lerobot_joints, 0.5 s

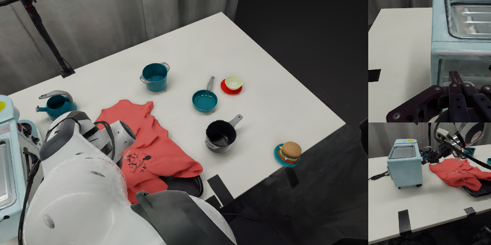R joints 26 28 -26 -118 94 110 40, 610 221 165, 20 88 -43, 98 -22 1, 0. Camera 209 11 871, 38 -34 -86, -66 -75 0
{"j1.pos": 26.3, "j2.pos": 28.3, "j3.pos": -26.0, "j4.pos": -117.6, "j5.pos": 93.8, "j6.pos": 110.0, "j7.pos": 40.2, "grip.pos": 0}

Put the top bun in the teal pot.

{"j1.pos": 25.1, "j2.pos": 22.5, "j3.pos": -30.5, "j4.pos": -120.4, "j5.pos": 88.9, "j6.pos": 107.2, "j7.pos": 43.3, "grip.pos": 45}
